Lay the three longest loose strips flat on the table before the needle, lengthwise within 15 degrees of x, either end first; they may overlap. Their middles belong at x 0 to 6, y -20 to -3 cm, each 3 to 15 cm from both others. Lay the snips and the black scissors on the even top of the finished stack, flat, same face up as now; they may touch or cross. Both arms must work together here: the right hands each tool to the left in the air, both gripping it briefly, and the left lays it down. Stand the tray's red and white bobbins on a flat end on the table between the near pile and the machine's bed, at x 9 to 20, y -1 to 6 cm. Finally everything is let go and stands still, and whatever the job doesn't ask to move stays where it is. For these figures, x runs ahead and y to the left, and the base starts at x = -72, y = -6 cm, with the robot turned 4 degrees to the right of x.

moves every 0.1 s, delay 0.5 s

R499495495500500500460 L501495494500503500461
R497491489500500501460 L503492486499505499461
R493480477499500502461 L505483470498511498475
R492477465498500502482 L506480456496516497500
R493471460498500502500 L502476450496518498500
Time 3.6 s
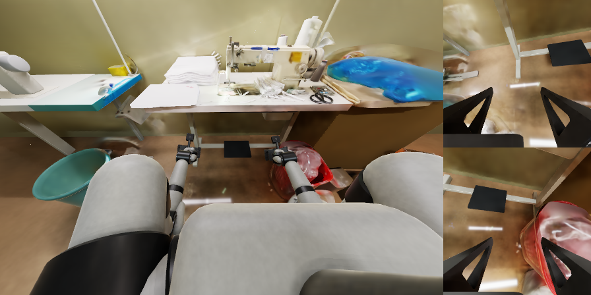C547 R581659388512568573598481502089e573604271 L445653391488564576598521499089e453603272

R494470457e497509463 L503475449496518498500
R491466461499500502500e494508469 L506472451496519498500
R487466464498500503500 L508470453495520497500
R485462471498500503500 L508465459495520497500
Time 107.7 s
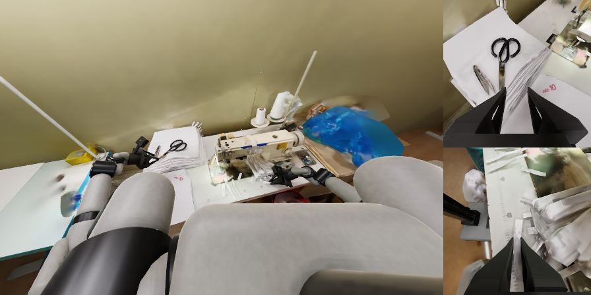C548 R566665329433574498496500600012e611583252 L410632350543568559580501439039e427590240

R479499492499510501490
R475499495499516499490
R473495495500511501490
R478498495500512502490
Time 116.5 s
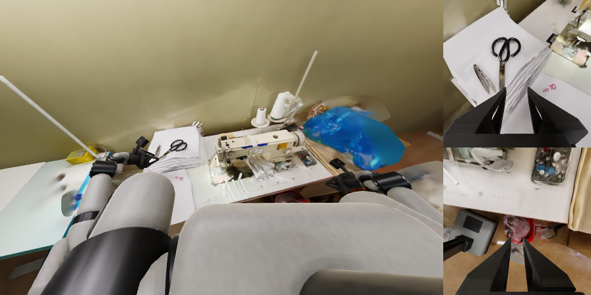C548 R640653319484592535593502538021e614581226 L410632350543568559580501439039e427590240

R516503482498501500500e493506494
R520501480499501500500
R529501475498501499500
R517503482
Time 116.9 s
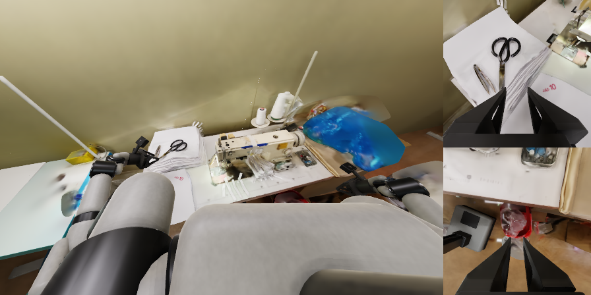C548 R648654312485593532593502538021e614580224 L410632350543568559580501439039e427590240

R513502479497501499500e493506494
R516498475498501499500e490508491
R520499471499503500500
R512501482
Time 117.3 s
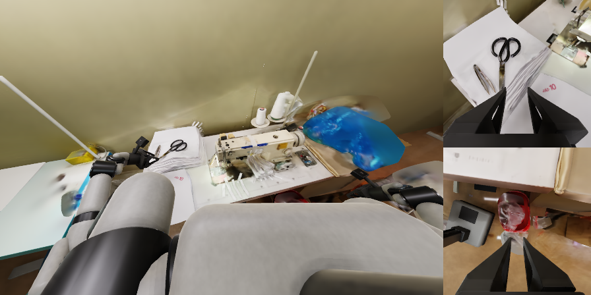C548 R656654306486594531593502537021e612581221 L410632350543568559580501439039e427590240

R509500478
R510498472499501499500e487510490
R515498465498503499500e484512489
R506502477500503501500
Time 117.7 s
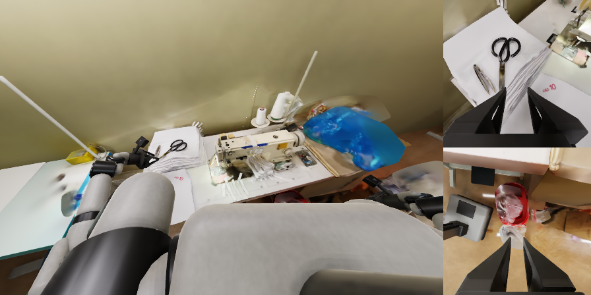C548 R664653296488595528593501536021e610582219 L410632350543568559580501439039e427590240

R507499482
R508497482499501499500
R509498480e490509499
R506500482e489511502
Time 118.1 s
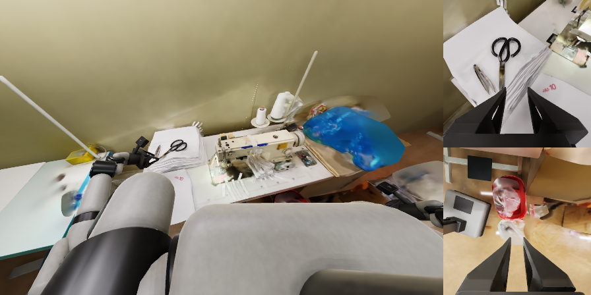C548 R670653285489596527594501534021e608584215 L410632350543568559580501439039e427590240

R504500488
R504498492501501500500
R504498494
R503499494e495505503
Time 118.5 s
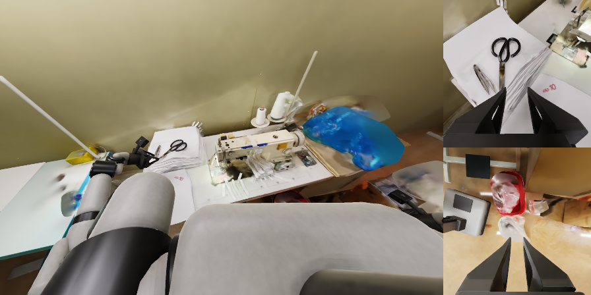C548 R673652279491596526595500532021e605585213 L410632350543568559580501439039e427590240

R502499493499501500500e494507504
R502499495
R503498496
R502498498
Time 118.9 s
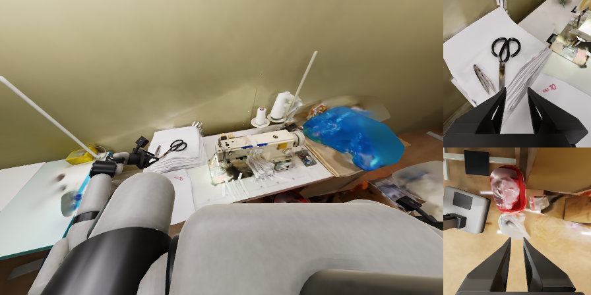C548 R675652273491596527595500531021e602588213 L410632350543568559580501439039e427590240

hold
hold
hold
hold
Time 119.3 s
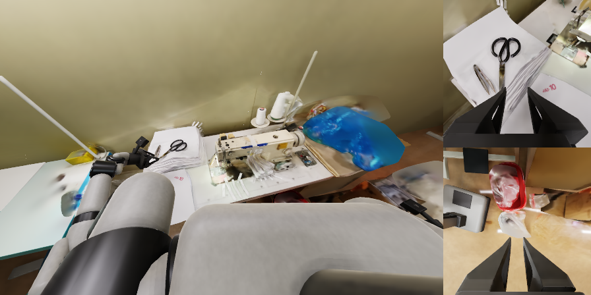C548 R676652270491596525595501530021e601590214 L410632350543568559580501439039e427590240

B500499506
B500497511
B499495516
B499494518
B498493519
B498493519
B498492519
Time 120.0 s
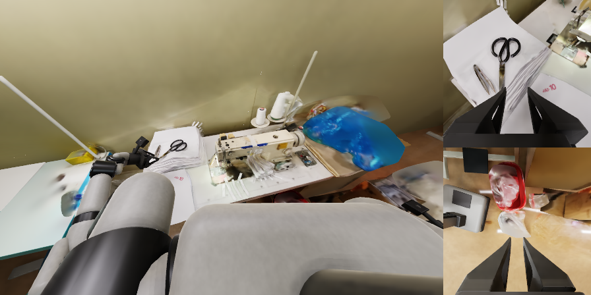C548 R676651270492596526595500530022e601590214 L409632350543568559580501440039e427590239

B498492518
B498492518
B497493518
B497493518
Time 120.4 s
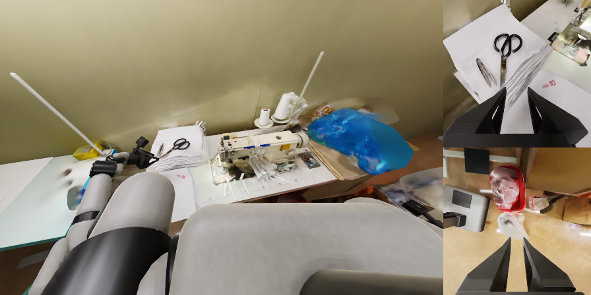C548 R676651270491596526595500531022e601590214 L409632350543568559580501440039e427590239

B498493519
B498492519
B498492519
B498492518
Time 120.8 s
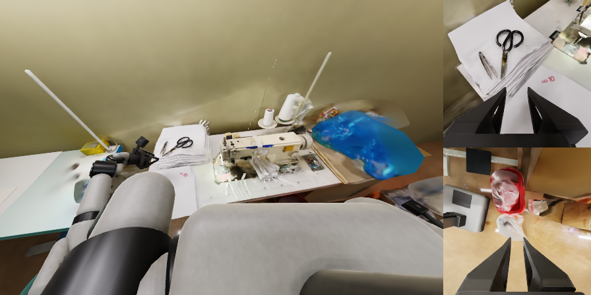C548 R677652272491596526595500531022e602590215 L410632349543568559580501440039e428590239

B497493518
B497493518
B497493518
B498493519
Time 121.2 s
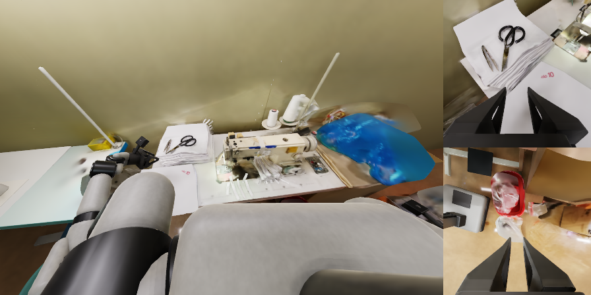C548 R677652271491596526595500531022e602590214 L410632350543568559580501440039e428590240

B498493519
B498492519
B498492518
B498492518
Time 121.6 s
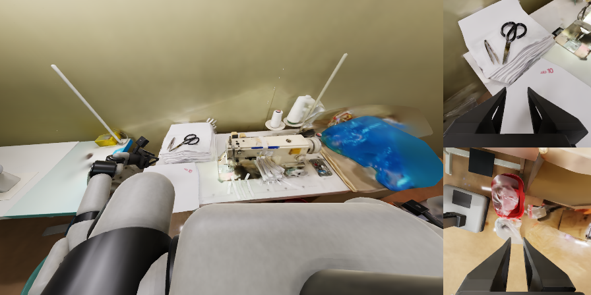C548 R675652271492596526596500529022e599590215 L409633353544568558579501439039e426590243

B497493518
B497493518
B497493519
B498493519
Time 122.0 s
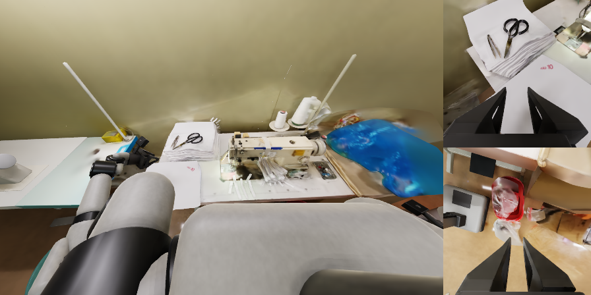C548 R675652271492596526596500529022e599590215 L409633353544568558579501439039e426590243

B498492519
B498492518
B497492518
B497493518
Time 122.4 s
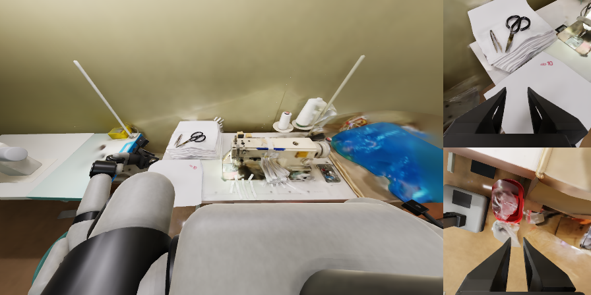C547 R674652274492596526595500530022e599590218 L408632355544568559580501439039e425590245

B497493518
B498493518
B498493518
B498493519
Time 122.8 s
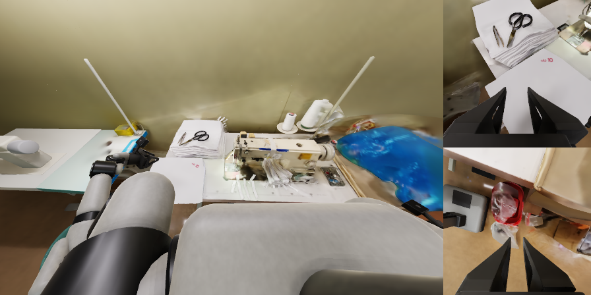C547 R674652274492596526596500529022e598590218 L408632356544568558579501439039e425590245

B497493519
B497493519
B497492518
B497492518
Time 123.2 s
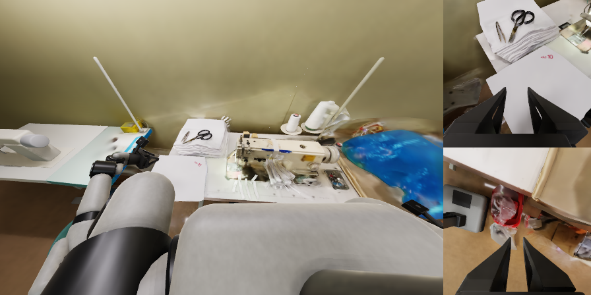C547 R674652275491596526595500531022e599590219 L407632354543568559580501440039e426590244

B497492518
B498493518
B498493518
B498493519
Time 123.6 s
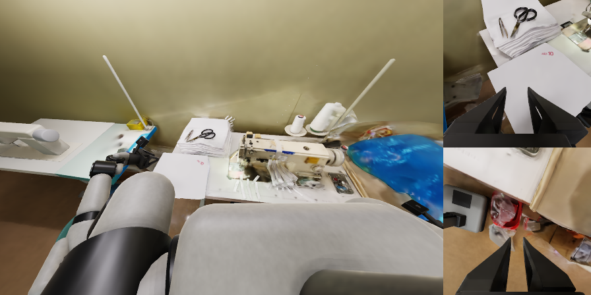C547 R673652274491596526595500530022e598590217 L406632354543568559580501440039e424590243

B497493519
B497493519
B497493518
B497493518
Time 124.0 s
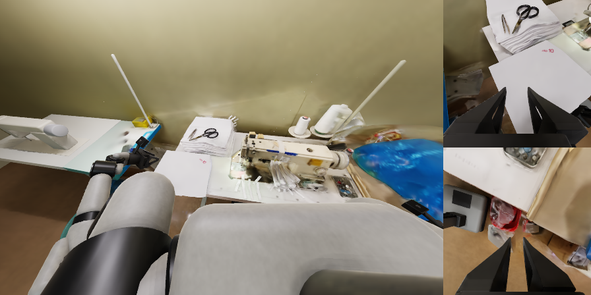C547 R674652272492596526595500530022e599590216 L408632353543568559580501440039e425590242

B497493518
B497493518
B498493519
B498493519
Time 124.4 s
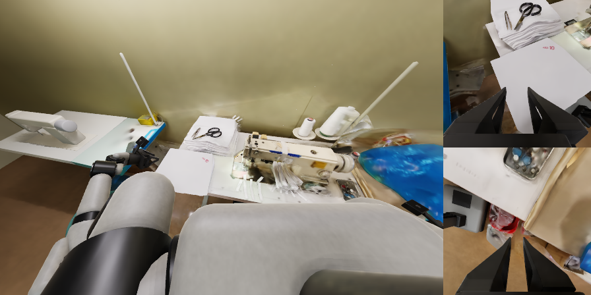C548 R674652273491596526595500531022e598590217 L407633353543568559580501440039e425591242

B498493519
B497493518
B497493518
B497492518
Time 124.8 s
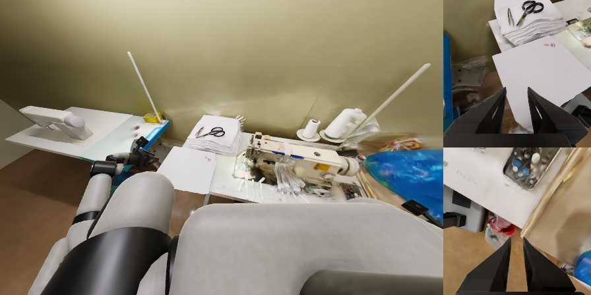C548 R674652273491596526595500531022e598590217 L407633353543568559580501440039e425591242

B497493518
B498493519
B498493519
B498493519
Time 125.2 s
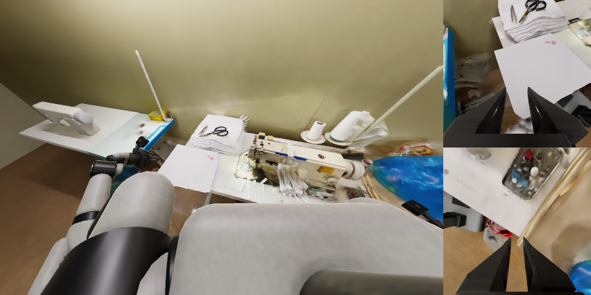C547 R672653269492596526596500528022e595591215 L408633357545568558578501437039e422591245

B498493518
B498492518
B498492518
B498492518
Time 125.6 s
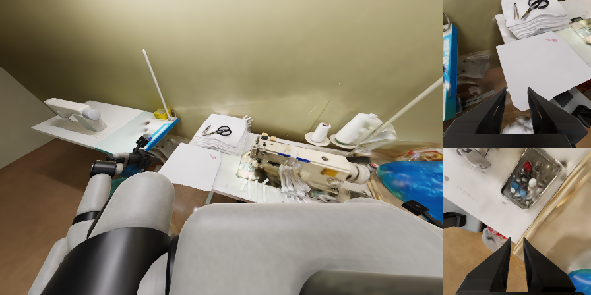C547 R672653270492596526596500528022e595591215 L407633356545568558578501438039e422591245

B498493519
B498493519
B498493518
B499492518
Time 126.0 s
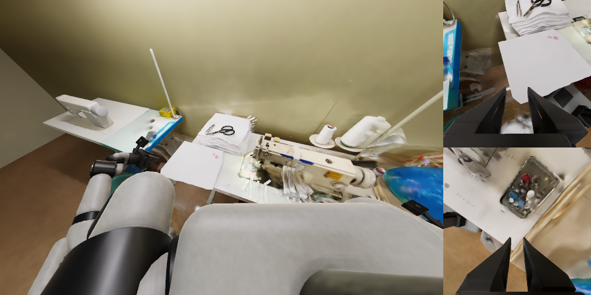C548 R680651274492596526595500530022e604589218 L413631355544568559579501439039e430589245

B499492518
B499492518
B499492519
B499492519
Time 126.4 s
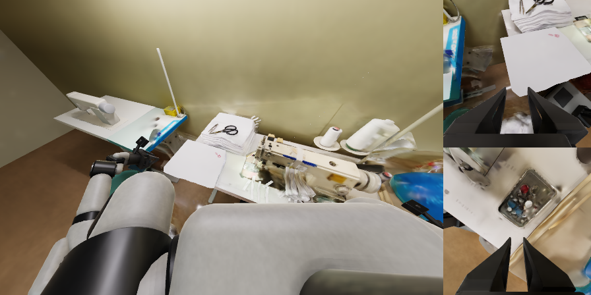C548 R678652277491596526595500530022e603590221 L411633357543568559580501440039e429591246

B498492519
B499494513
B499496507
hold
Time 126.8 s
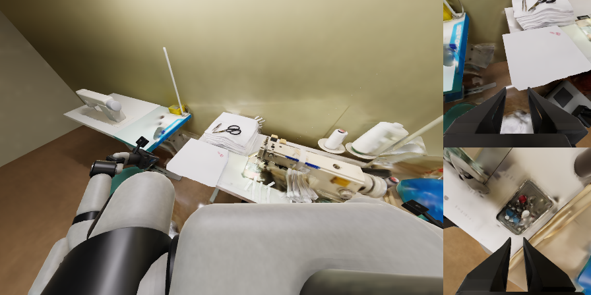C547 R679649275491596526595500531022e603587218 L412629354543568559580501440039e430587243

hold
hold
hold
R501503501499502500500
